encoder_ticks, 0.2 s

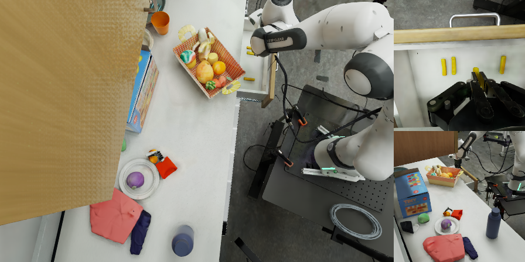R joints -18 28 -15 -121 13 147 -57, 477 -316 -54, -2 1 -100, -25 97 1, 12. Camera 496 343 995, 8 -18 -98, -91 -41 0
1844,2362,1876,671,2193,3719,1399,12

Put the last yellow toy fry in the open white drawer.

1816,2428,1900,712,2212,3757,1358,0
